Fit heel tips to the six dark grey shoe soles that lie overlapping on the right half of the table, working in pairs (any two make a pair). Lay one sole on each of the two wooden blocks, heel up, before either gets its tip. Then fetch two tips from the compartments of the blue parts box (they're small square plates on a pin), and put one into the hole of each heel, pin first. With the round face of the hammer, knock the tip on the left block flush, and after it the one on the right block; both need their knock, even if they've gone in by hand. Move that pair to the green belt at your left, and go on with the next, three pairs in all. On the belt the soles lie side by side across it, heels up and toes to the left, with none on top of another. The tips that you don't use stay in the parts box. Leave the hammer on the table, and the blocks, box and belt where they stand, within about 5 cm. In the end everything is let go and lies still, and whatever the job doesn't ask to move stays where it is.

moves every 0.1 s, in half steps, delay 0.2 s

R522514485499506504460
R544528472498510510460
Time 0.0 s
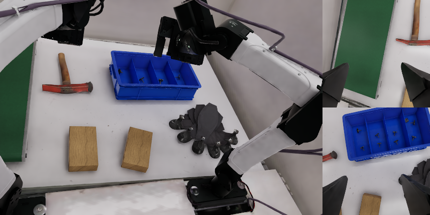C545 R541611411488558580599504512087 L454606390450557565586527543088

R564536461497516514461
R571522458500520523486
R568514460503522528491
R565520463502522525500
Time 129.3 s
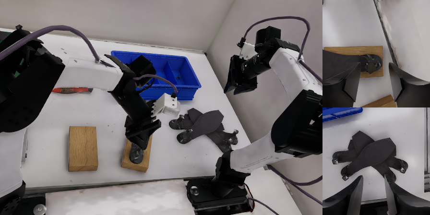C545 R604633414495587549600501509035 L537654358572567481491483402046

L501542502
L500546500
L500548500
L498550500
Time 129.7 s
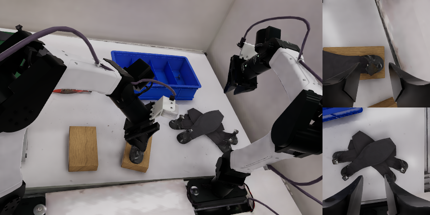C545 R604633414495587549600501509035 L537656359573566483491485402046

L498548500497498505500
L498544500497498505500
L498540500497498505500
L498538500497498505500
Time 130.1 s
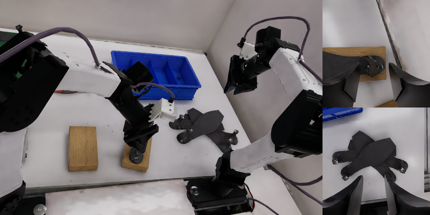C545 R604633414495587549600501509036 L538658359574565483490485402046

L497538497497498505500
L495538497494498507500
L495538497494498507500
L497532497494498507500
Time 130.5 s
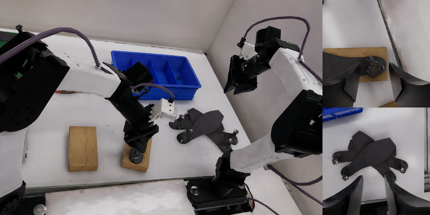C545 R604633414495587549600501509036 L538658359574565483490486401046

L497518497
L500506502
hold
hold
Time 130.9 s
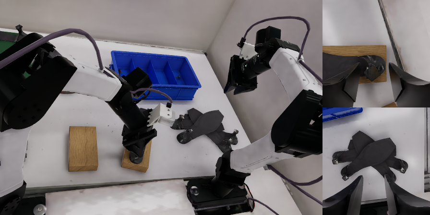C545 R604633414495587549600501509036 L537662358572566482491482402046

hold
hold
R488506491499514504500 L498500501502498500460
R476510479500528508500 L500498502502498500460
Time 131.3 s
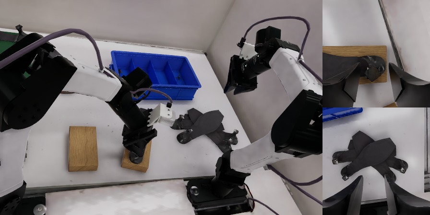C545 R604633414495587549600501508036 L537662359572567482492483402040

R469516469501542513500 L500470500502500500466
R464518464503550513500 L498438500502500500480
R472510472507550512500 L496410501502500500480
R478508480508548510500 L495384505503500497480
